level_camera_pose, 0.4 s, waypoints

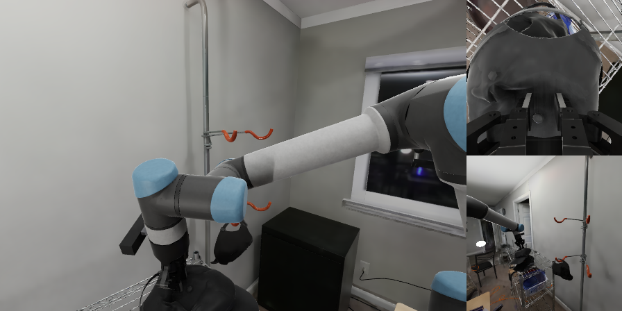R -119 379 463, 5 95 31, 13 -31 94, 22. Camera 576, 0 18 98, 100 -1 0
R470595366505595531513469594022

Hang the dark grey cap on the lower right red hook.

R479591380501598522518478596000
